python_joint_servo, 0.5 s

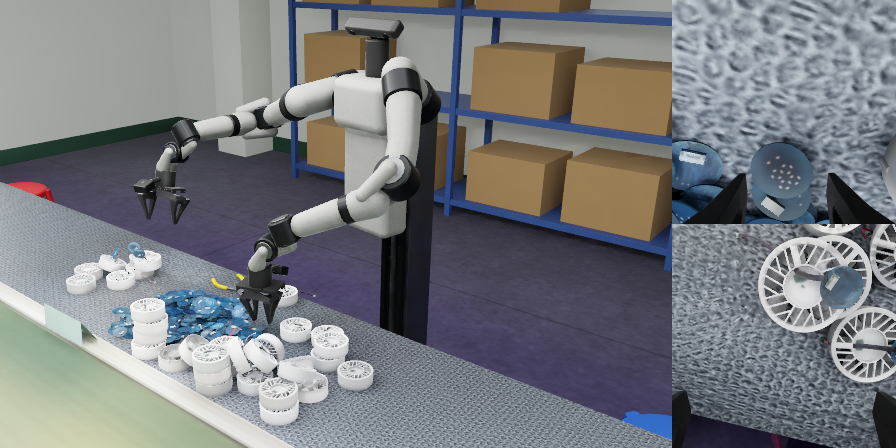R joints 12 71 20 -120 21 69 -50, 442 -433 157, 24 10 -97, 42 -91 1, 89. L joints -38 29 -70 -88 -49 -7 -67, 432 40 29, -1 1 -100, -45 89 1, 39. Torso joints 680. Base. Camera 1279 1317 824, -61 -72 -34, -76 65 0
right.servo_j([0.203, 1.239, 0.340, -2.099, 0.366, 1.209, -0.875])
right.gripper.move(0.089)
left.servo_j([-0.671, 0.499, -1.226, -1.528, -0.861, -0.127, -1.166])
left.gripper.move(0.039)
torso.move(0.680)
base.move(0.000, 0.000, 0.000)

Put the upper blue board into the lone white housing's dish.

left.servo_j([-0.669, 0.497, -1.222, -1.527, -0.866, -0.127, -1.162])
